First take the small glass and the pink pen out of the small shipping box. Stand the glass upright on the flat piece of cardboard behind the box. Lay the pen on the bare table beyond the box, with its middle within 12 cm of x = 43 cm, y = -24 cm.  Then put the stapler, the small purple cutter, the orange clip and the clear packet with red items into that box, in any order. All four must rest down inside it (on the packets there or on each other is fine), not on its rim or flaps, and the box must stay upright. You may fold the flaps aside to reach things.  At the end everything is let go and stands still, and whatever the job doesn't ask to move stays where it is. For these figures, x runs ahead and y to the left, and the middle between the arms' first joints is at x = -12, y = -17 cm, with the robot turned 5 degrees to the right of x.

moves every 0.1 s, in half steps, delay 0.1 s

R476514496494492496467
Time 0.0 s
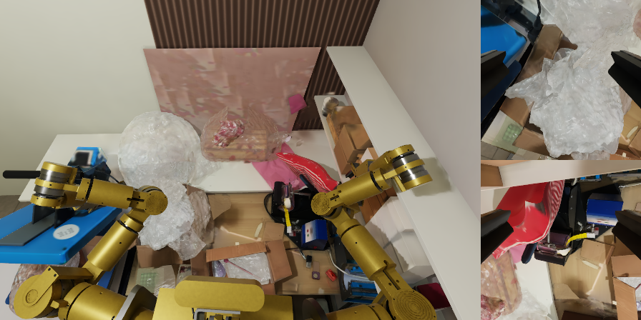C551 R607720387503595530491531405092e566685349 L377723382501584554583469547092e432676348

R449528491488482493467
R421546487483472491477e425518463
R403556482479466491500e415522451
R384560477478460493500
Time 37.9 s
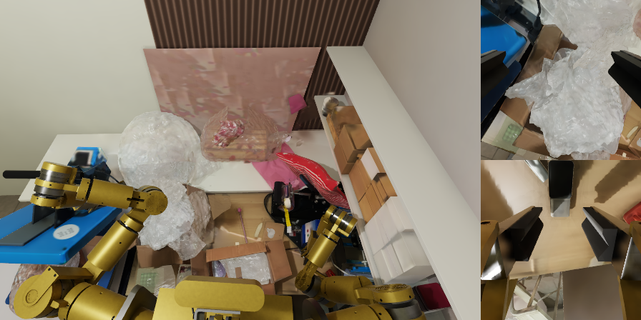C551 R582818343496598481598500478040e561755308 L377723382501584554583469547092e432676348

R506526496
R504520496498502500500
R500510496
Re512508497
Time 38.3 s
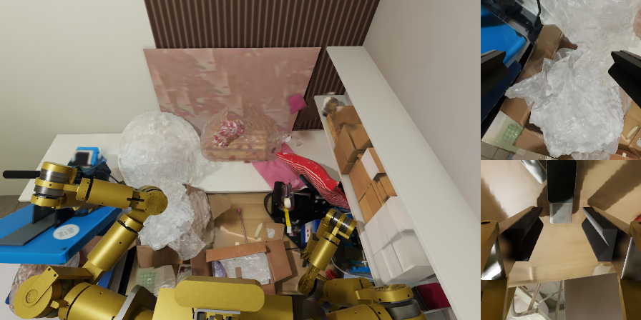C551 R582822342496598480598500478040e563758306 L377723382501584554583469547092e432676348

Re512508497
R504502502
hold
hold
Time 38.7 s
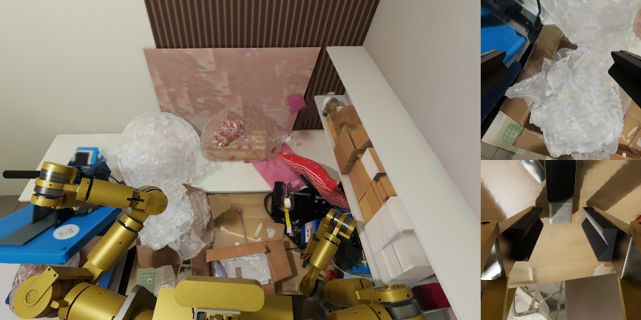C551 R582822342496598480597500477040e564759306 L377723382501584554583469547092e432676348

hold
R500500500500500500460
R500500500500500500460
R500500500500500500475
R500500500500500500481
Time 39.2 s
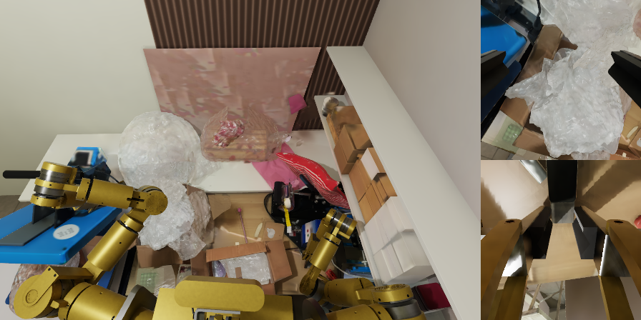C551 R582822342496598480597500477021e564758306 L377723382501584554583469547092e432676348

R500500500500500500481
R500500500500500500481
R498484498496502496490
R498468498492502493490
R482444495489500489490
R469428488489500485490
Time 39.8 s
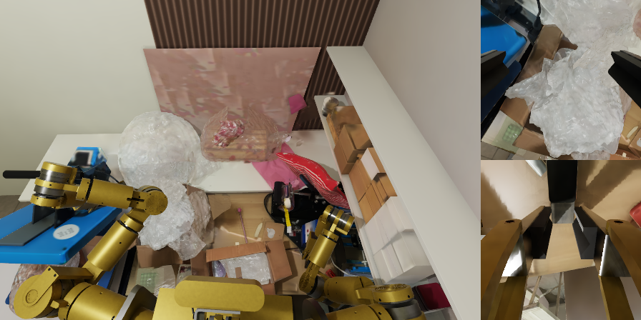C551 R582816340501596473597492476021e562755309 L377723382501584554583469547092e432676348

R457430493493498484490
R451438491493498486490
R470466496498498494490
R490492503
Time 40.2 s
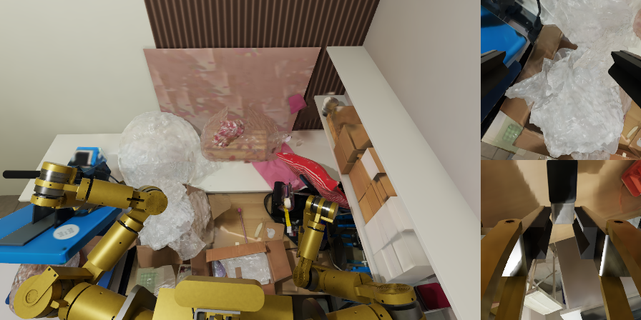C551 R573804338510594468596483478021e557750312 L377723382501584554583469547092e432676348

hold
hold
hold
R474476508494496494490
R449454515487494491490
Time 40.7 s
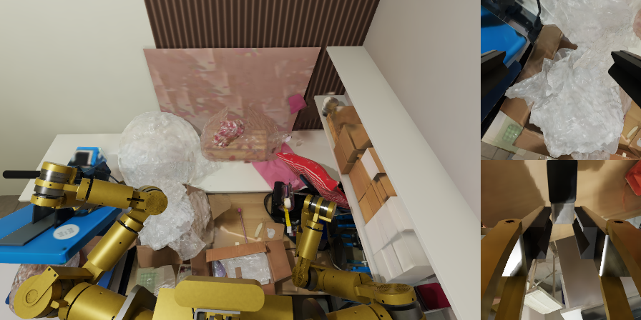C551 R573803338513593466595479478021e554746314 L377723382501584554583469547092e432676348

R425436525487490491490
R415426525487488489490
R411424520489488491490
R411424512492488495490
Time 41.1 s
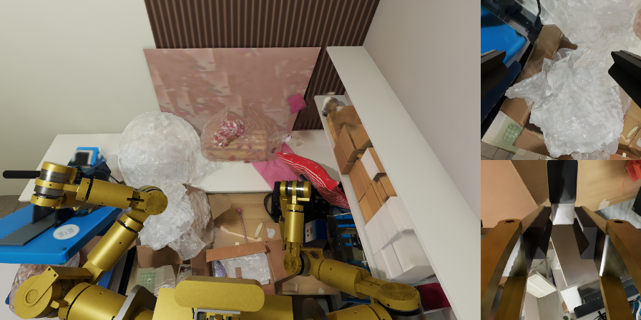C551 R556789342522588458594469486021e547731321 L377723382501584554583469547092e432676348

R414432502492486497490
R419438493492484497490
R422452477492482501490
R426464465494482502490
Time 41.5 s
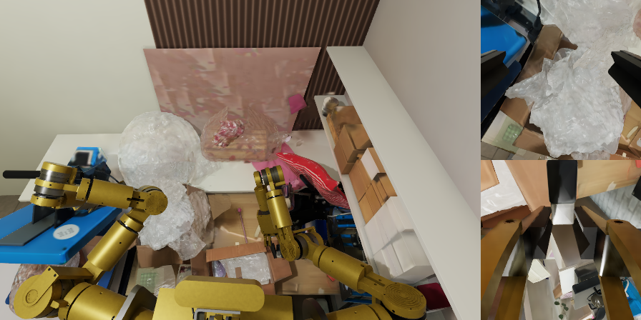C551 R534776338528585455595469499021e544717328 L377723382501584554583469547092e432676348

R435490460498484504490
R447508461504484506490
R459540461513482509490
R467566462521482511490
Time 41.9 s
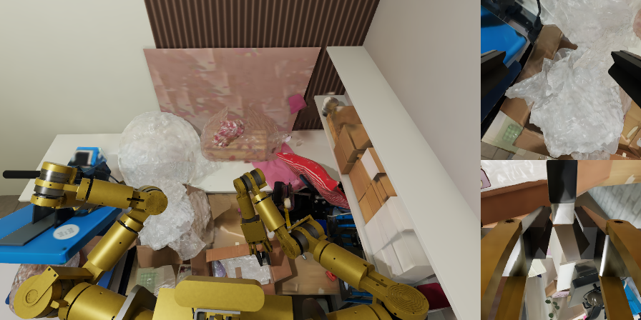C551 R523778331528588462596474509021e545719325 L377723382501584554583469547092e432676348

R478594467527484512490
R486608475529484514490
R493608482527488514490e555602456
R501604490523492515490e568590468
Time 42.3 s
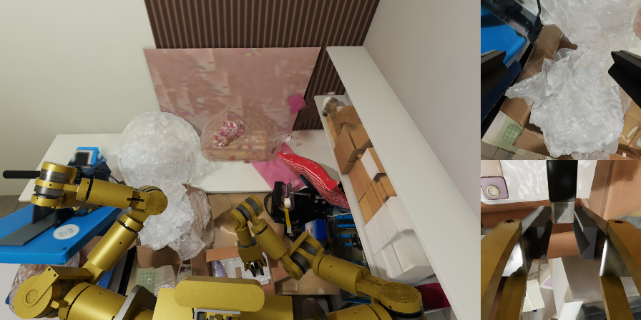C551 R518799325520597484597482514021e551739315 L377723382501584554583469547091e432676348

R514586505519496511490
R514572503513498509490
R512552503508498507490
R510536503504500506490
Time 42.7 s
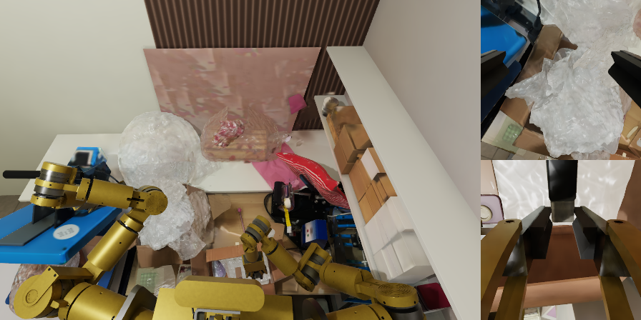C551 R520814327512599496598488515021e561751311 L377723382501584554583469547092e432676348

R506518502e523508509
R504506498e511498513
R504500506502500498517
R502500502500500498517
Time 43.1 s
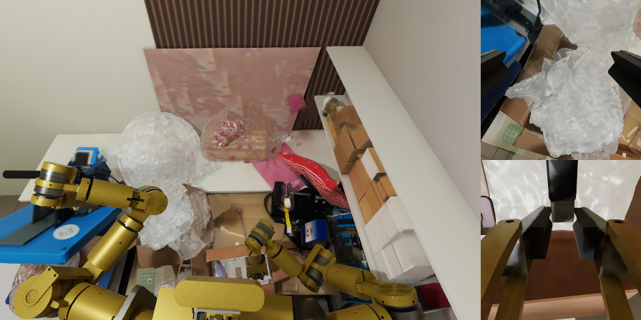C551 R520816328511599497598490514022e565753311 L377723382501584554583469547092e432676348

R500500500500500500514
hold
hold
hold
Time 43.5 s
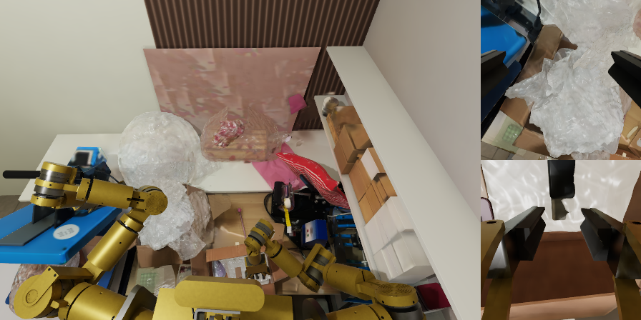C551 R520816328511599497598490514036e564752312 L377723382501584554583469547092e432676348

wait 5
R500476496498504498500
R499452492496506496500
R494424502490512497500
R491406515486518495500
R490398529482522493513
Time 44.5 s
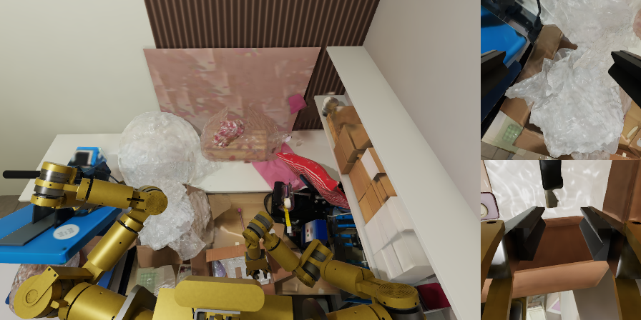C551 R521802328515598488599486506036e559744317 L377723382501584554583469547092e432676348

R490394537479524491513e467394574
R492402539479524491508e479392574
R499410540481522491500
R500418530482520493500
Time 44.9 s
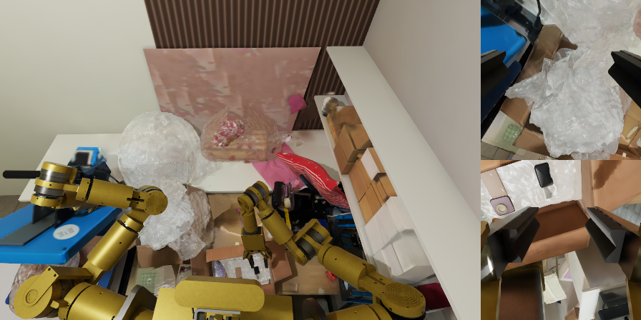C551 R520780335518592466597478490048e552722330 L377723382501584554583469547092e432676348

R502422524484520493500
R501456514492512495500
R498486506e505476512
Re508494507
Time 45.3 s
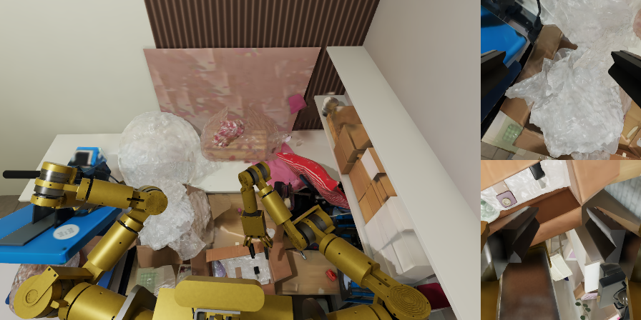C551 R520772336518590459595474485048e550711335 L377723382501584554583469547092e432676348

hold
hold
hold
hold
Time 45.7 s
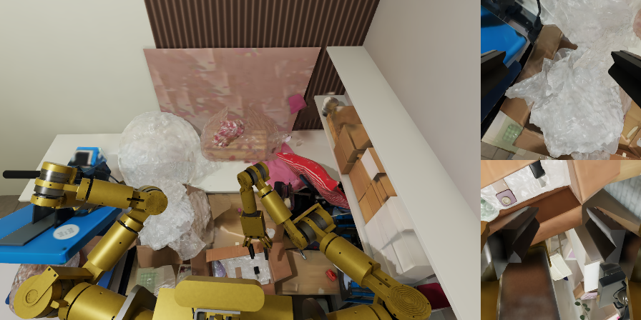C551 R520772337518590460595474485048e551711335 L377723382501584554583469547092e432676348

hold
R502502502e502502500
R503506510504502500500e502508498
R505514522508504499500e502516496
R508522530512506499500e502524494
R512526535516510499500e501530490
R519530543518512497500e501536488
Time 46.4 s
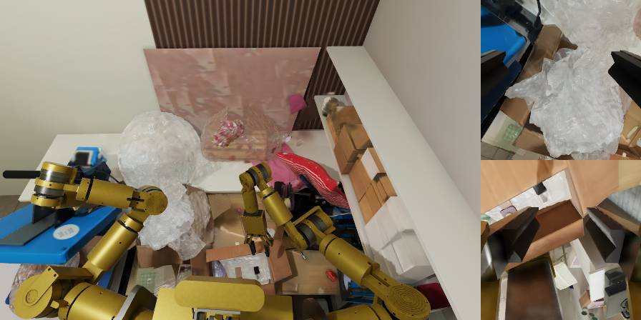C551 R522776344517593468594475477048e551715334 L377723382501584554583469547092e432676348

R525534548520516495500e501538486
R533532550522520495500e503542482
R543532549522524495500e503546478
R557534544519528491500e502548476
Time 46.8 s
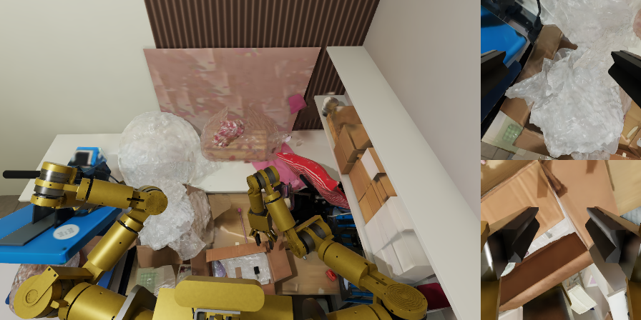C551 R530782355518597482588476459048e552724330 L377723382501584554583469547092e432676348

R571532538519532489500e504548474
R582528529519536489500e506550472
R595528516517540487500e506550468
R606526501513542483500e506548466
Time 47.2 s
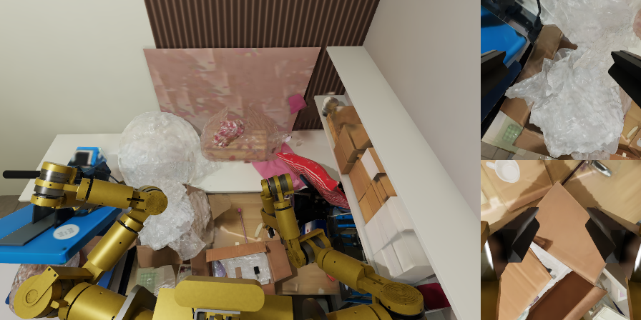C551 R549788363524597491571476434048e553734324 L377723382501584554583469547092e432676348

R613522485511542483500e506546466
R614518469511542483500e508544463
R613516453507542482500e508542465
R609512443505540482500e508536467
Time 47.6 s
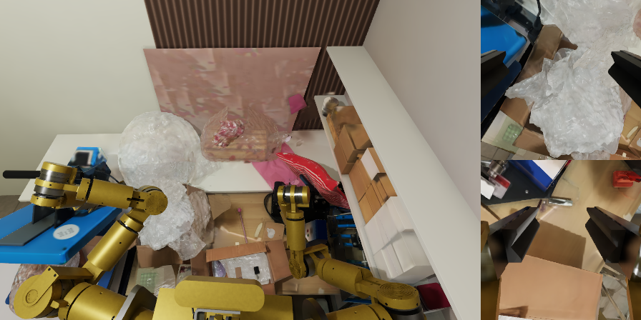C551 R574791358534593489542474413048e554742317 L377723382501584554583469547092e432676348

R598506436503538482500e506532470
R586504432501534484500e506526472
R570502437501530486500e504522476
R555500444499524488500e505518480
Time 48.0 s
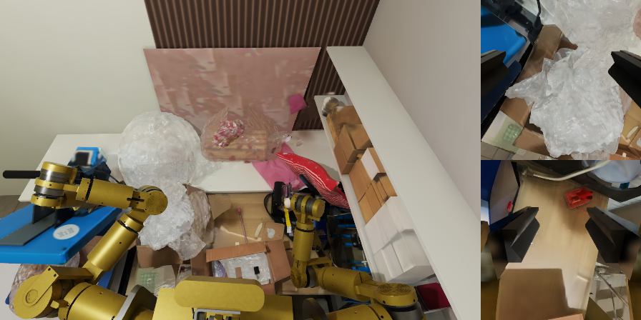C551 R593792344542589480514472405048e555748312 L377723382501584554583469547092e432676348

R539498457499518492500e503512486
R522498475500510496500e501508492
R507500490e502504496
hold
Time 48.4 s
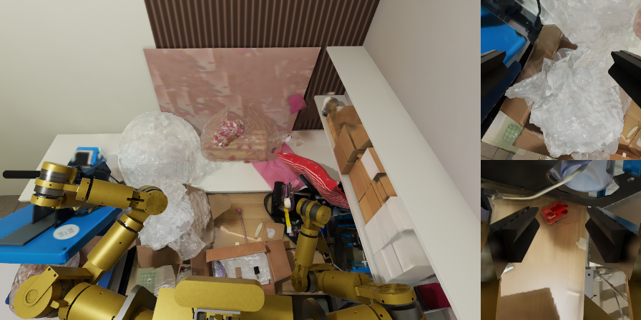C551 R599791338544587476505472404048e556751309 L377723382501584554583469547092e432676348

hold
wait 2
R508528493500502498500
R517558485
R525574478500506498500
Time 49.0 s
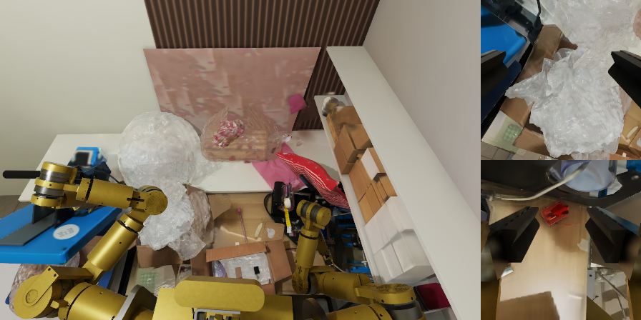C551 R600797337544587476504472404048e557753306 L377723382501584554583469547092e432676348

R529578476502510496500
R527566478
R523552480e540534473
R519542485498498500500e543530479
